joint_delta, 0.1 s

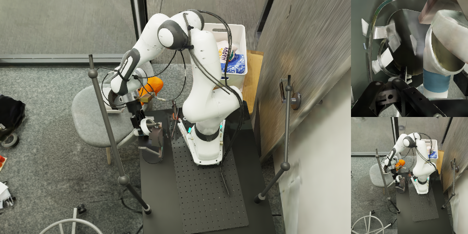R joints 15 37 38 -138 11 124 -36, 315 -55 159, -22 76 -61, 24 65 73, 69. Camera 211 587 1629, -4 -43 -90, -100 10 0

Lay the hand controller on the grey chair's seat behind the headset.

R510513505519501500506501
